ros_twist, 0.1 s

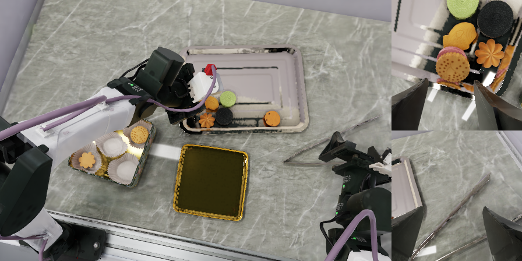R 340 -322 118, 97 -18 -18, -20 -98 -9, 83. L 392 77 49, 36 -53 -77, -88 -46 -9, 64. Camera 146 4 767, 23 5 -97, 20 -98 -1

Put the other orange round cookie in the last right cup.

right_twist: {linear: {x: 0.000, y: 0.000, z: 0.000}, angular: {x: 0.00, y: 0.00, z: 0.00}}
right_gripper: {position: 0.083}
left_twist: {linear: {x: 0.002, y: 0.004, z: -0.004}, angular: {x: -0.01, y: 0.02, z: -0.01}}
left_gripper: {position: 0.064}
